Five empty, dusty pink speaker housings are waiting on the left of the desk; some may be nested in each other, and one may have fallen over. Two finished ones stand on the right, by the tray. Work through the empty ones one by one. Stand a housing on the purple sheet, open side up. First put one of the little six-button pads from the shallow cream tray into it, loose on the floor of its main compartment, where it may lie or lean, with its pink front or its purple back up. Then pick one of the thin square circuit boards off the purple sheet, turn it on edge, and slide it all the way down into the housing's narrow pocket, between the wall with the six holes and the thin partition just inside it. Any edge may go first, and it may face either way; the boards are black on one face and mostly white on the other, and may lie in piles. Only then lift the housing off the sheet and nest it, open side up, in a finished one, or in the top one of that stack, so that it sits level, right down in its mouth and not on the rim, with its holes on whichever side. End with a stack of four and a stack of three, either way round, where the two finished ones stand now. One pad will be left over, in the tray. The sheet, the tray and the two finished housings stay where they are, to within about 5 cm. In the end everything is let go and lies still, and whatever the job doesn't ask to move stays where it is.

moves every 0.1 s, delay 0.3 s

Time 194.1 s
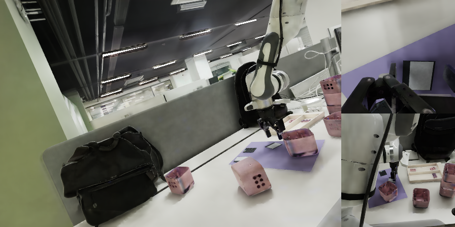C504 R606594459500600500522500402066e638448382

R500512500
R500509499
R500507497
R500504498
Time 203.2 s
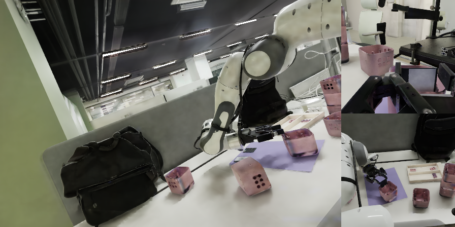C504 R601572426591500458458499409053e586498382

R500510500
R500510500
R500508500
R500506501
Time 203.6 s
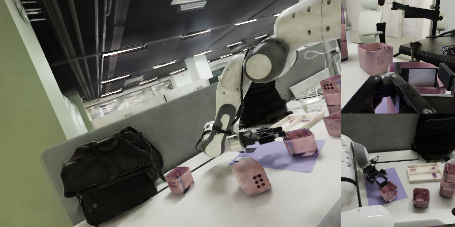C504 R602574426591499458458499409053e586500382

R499505501
R499504502
R499504502
R499503501
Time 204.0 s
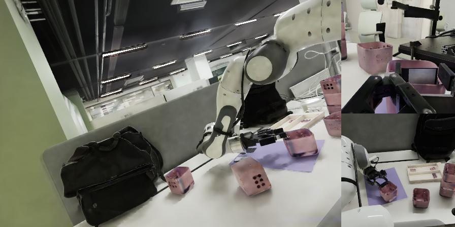C504 R602575426591498458458498409053e586501382

R499503501
R499502500
hold
hold
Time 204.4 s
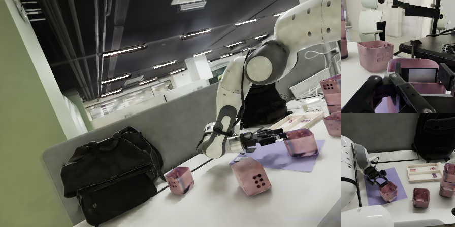C504 R602576426591499458458498409053e586502382

hold
hold
R501499500501500500514
R501499500501500500511
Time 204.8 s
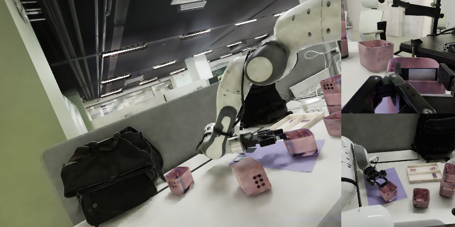C504 R602576426591499459459499409053e585502382

R501499500500500501511
R500499499500500501508
hold
R501498499
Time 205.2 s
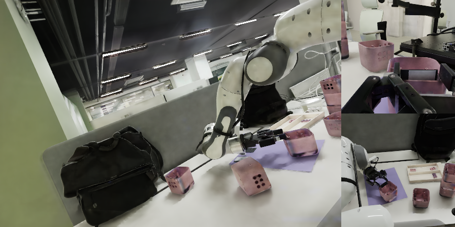C504 R602576426591500459459500409060e585502382

R501498499
R501497499
R501497499
R501497499
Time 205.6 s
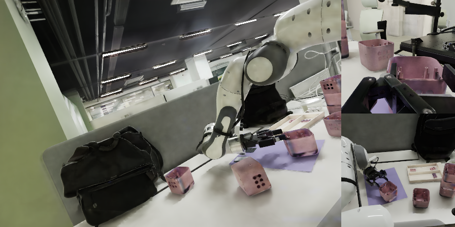C504 R601577426591500459459500409064e585502382

R501498499
R501489499
R501481499
R503474500502500506500
R506471501505500513500
R508478501508501519472
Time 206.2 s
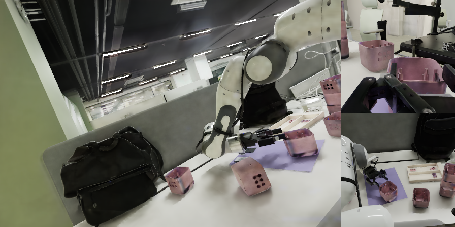C504 R601575426591500459459500409064e585499382

R511484499509501523472
R513490497509501525472
R514495496509501525486
R513498496510501525500
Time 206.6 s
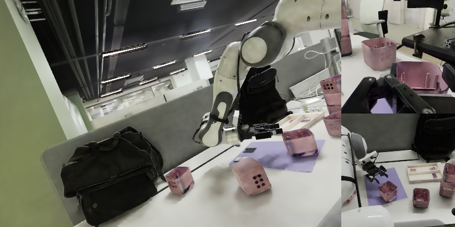C504 R602570428591514460459500409057e588486382

R512500496510500525500
R511500497510500525500
R510499498510500525500
R509498499510500525500
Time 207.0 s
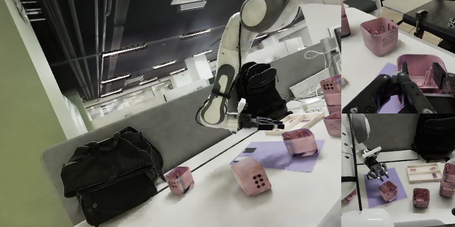C504 R605569430583541461458499409036e597464380

R509498500510499525500
R509498501509498525500
R508497502509498525500
R508497503509497525500
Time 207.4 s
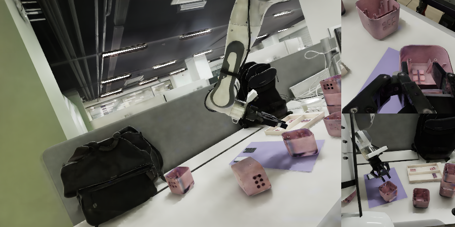C504 R607570430568565467456499410036e608448374

R507496504509497526500
R507496504509496526500
R507495505509496525500
R507494506510496525500
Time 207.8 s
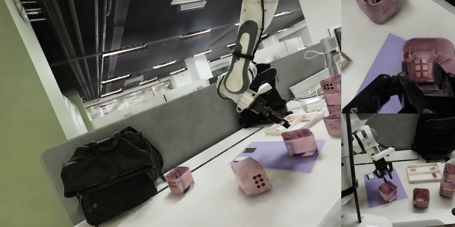C504 R610571430548584474455498411035e618436366

R506494507510496524500
R505494507511496524500
R505495508511495523500
R503497507508495517500
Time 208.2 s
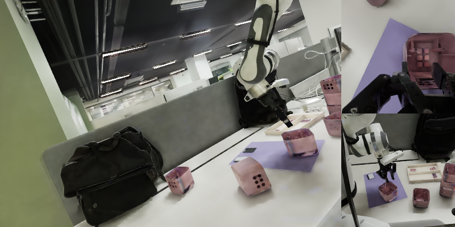C504 R612572431524596484455496411035e626429358

R502500507505495510500
R498502507503495505500
R493504509502494504500
R492505510502494503500
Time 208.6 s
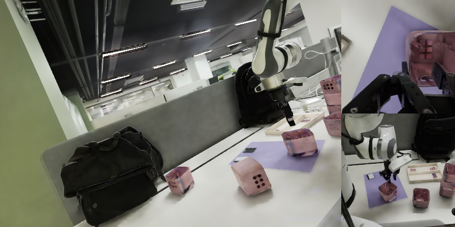C504 R615572431502600493455495411035e631426353

R494504510501494503500
R495503511501494502500
R495502511500494502500
R495502512500495501500
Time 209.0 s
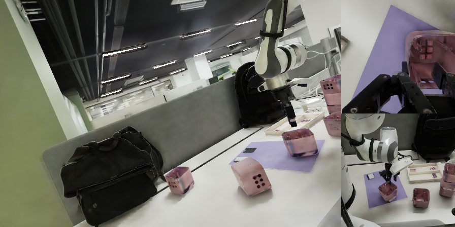C504 R615573430499600495455495411035e632426352

R494501512500495501500
R494501512500495501500
R495501512500495501500
R496502511500497501500
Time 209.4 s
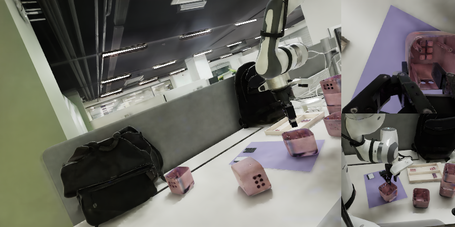C504 R615574430499600496455495411035e632426352

R498503509
R499503505
R499502502
hold
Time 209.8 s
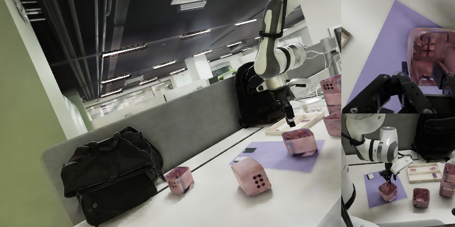C504 R614573432498600496459496409035e632426353

R500499498
R500498497
R501498497
R501497498
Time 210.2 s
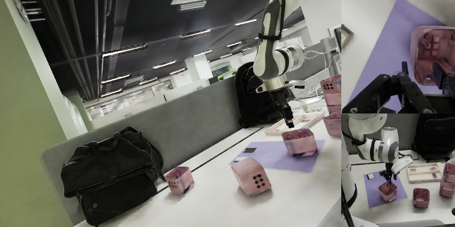C504 R614575434498600496459495409035e632427355

R501497498
R500497498
R500497499
R500497499
R500497499
R500497499
R500497499
R500498498
R500499498
R500500498
R500501498
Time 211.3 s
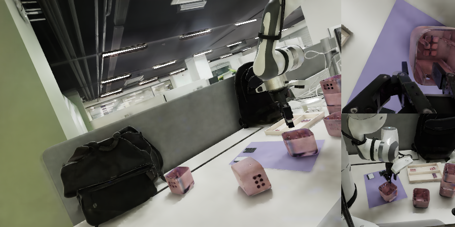C504 R614574434498600496459495409035e632427355

R500501498
R501506498
R501510499
R502516501
R502521503
R501526505
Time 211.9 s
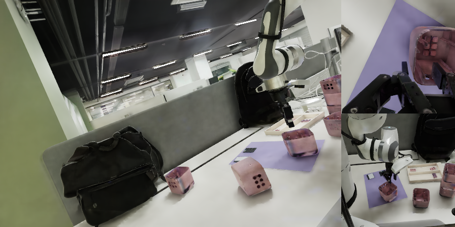C504 R614574433498600495459495409035e632427355

R501531506
R501531506
R502531507
R503525506
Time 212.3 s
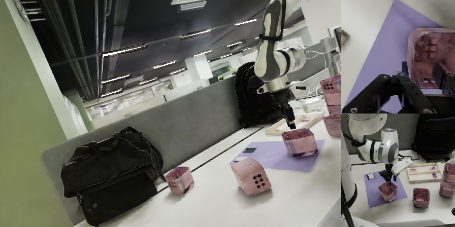C504 R614577432498600495459495409035e632427356

R503519506
R503514507501499499486
R502511507502499499486
R502510508502499499486
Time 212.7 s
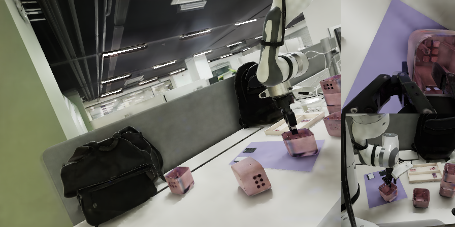C504 R614582431497600495459494409035e632430360

R502510507
R503510506
R502510505
R501508504
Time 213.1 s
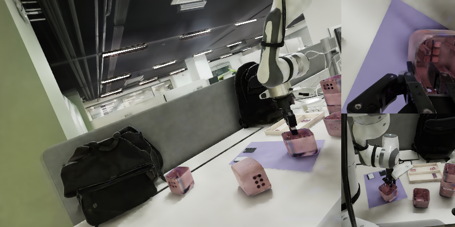C504 R614583432497600495459494409021e632430361

R500505504
R499501504
R499498504
R499497503
